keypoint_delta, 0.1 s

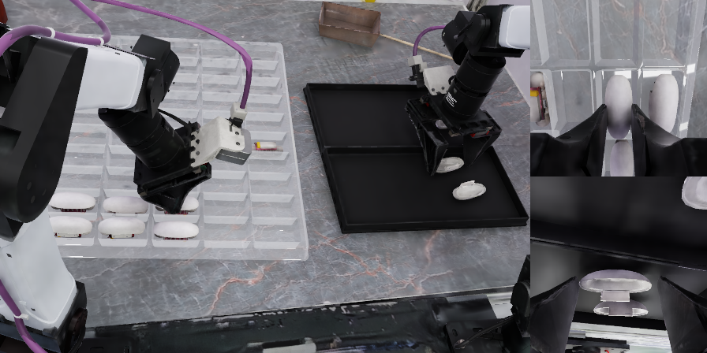R 422 689 638, -1 100 -4, 93 2 36, 76. L -20 671 494, 54 84 3, 8 -2 -100, 22. Camera 713, 12 77 63, 99 -16 0

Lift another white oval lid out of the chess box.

R500499500526501510473499490 L500503500501500486499500516
